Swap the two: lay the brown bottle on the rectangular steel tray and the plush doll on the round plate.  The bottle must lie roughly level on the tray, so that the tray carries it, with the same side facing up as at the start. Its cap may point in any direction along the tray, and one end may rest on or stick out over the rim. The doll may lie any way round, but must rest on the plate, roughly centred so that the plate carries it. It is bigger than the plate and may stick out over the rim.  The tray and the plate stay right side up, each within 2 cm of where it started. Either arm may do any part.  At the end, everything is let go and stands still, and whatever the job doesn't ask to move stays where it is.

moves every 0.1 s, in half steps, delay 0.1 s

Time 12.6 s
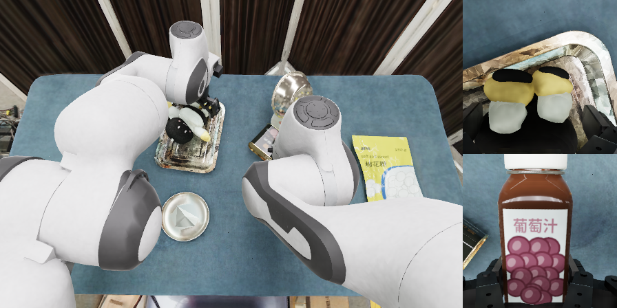C568 R534681305500600500495500400045e555548213 L477707369499600498586500450085e454591266

L508516527
L508516527
L508516527
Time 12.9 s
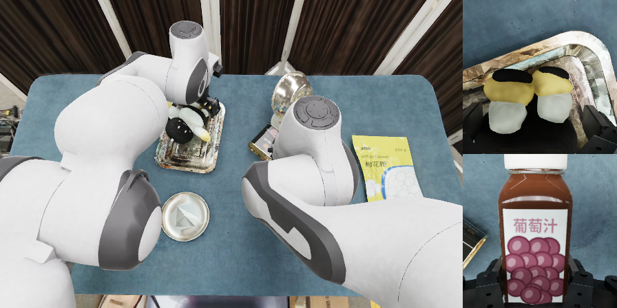C568 R534681305500600500495500400045e555548213 L477707369499600498586500450085e454591266

L507514526
L506512520
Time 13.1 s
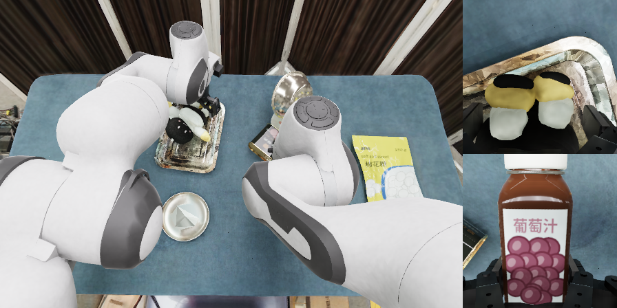C568 R534681305500600500495500400045e555548213 L477708370499600499586500450085e454592267

L504506512
L503500505
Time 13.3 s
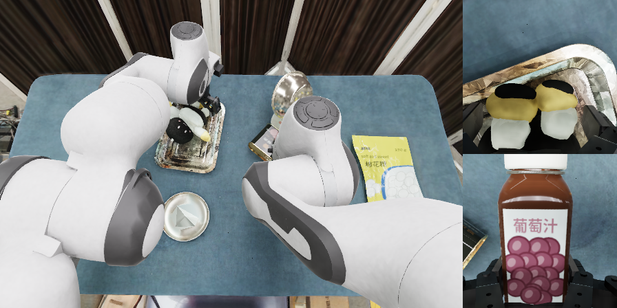C568 R534681305500600500495500400045e555548213 L478709372499600500586500449085e454594268

L503496501
L501494497
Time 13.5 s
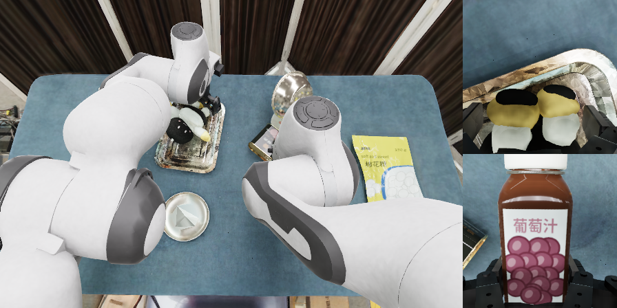C568 R534681305500600500495500400045e555548213 L478710373500600500586500449085e454595268

L500496496
L501498493
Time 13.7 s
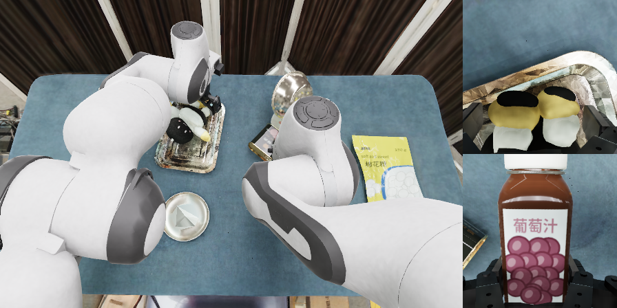C568 R534681305500600500495500400045e555548213 L478709373500600500586500449085e454595268

L501498493
L499498494
L499498494
L499498494
L499498494
L499498494
L499498494
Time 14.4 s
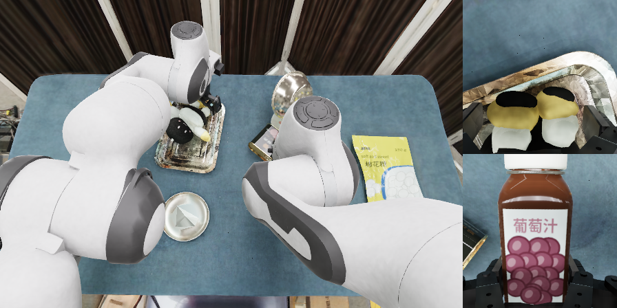C568 R534681305500600500495500400045e555548213 L478709373500600500586500449085e454595268

L497498495
L497498495
L497496495
L498496496
L498496496
L499496498
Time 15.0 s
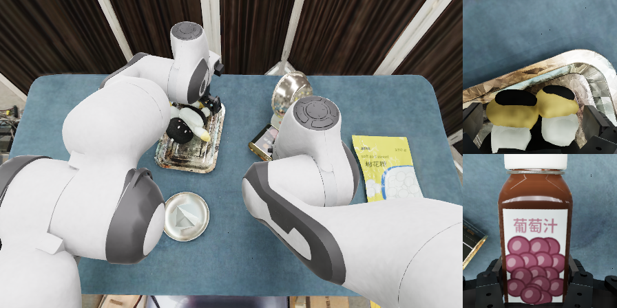C568 R534681305500600500495500400045e555548213 L478709373500600500586500449085e454595268

hold
hold
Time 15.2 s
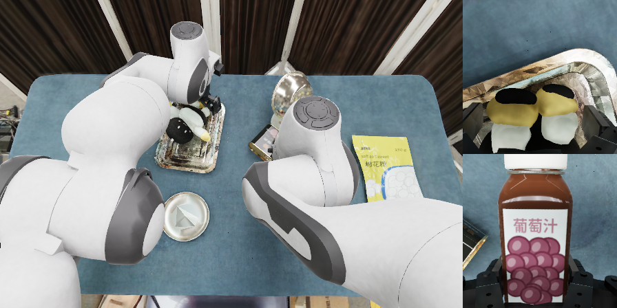C568 R534681305500600500495500400045e555548213 L478709373500600500586500449085e454594268

hold
hold
